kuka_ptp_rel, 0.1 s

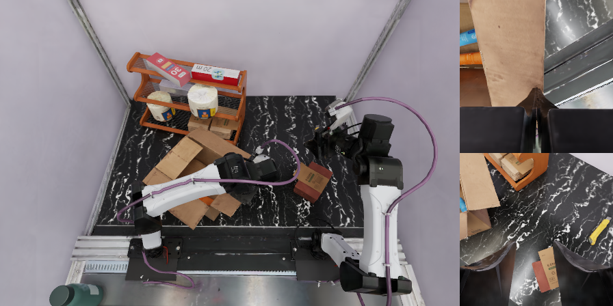R joints -6 59 82 -54 -36 -20, 263 -236 352, 74 52 -42, 58 -82 0, 44. L joints -73 104 112 -84 -16 -36, 128 -20 227, 34 -14 -93, -56 -83 -7, 0. Camera -159 2 975, 51 3 -86, 1 -100 -2

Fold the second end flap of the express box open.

R: GRIP(43.7)
L: PTP_REL {A1 -0.18, A2 -0.46, A3 -0.74, A4 0.39, A5 -0.68, A6 -0.34}
